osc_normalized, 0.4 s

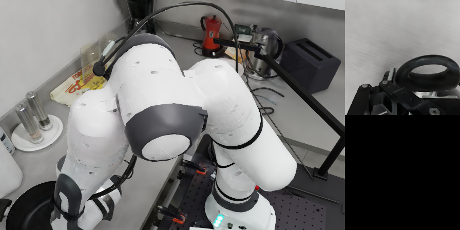R 410 204 80, 5 2 -100, -33 94 0, 87. Camera -7 456 984, 29 -64 -71, -91 -41 0

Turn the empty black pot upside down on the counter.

[0.000, 0.000, 0.000, 0.000, 0.000, 0.000, -0.01]
